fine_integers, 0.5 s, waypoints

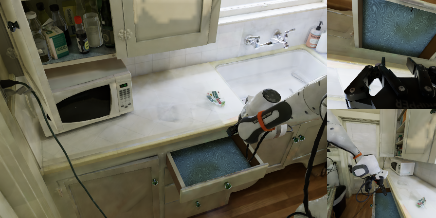R 477 -355 81, 35 -15 -93, 37 93 -1, 54. Camera 158 572 1075, 46 -58 -68, -78 -62 0
47726,-35518,8143,5097,27121,-1202,5399

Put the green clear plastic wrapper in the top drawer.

60873,-50763,11082,2162,24720,-599,5375
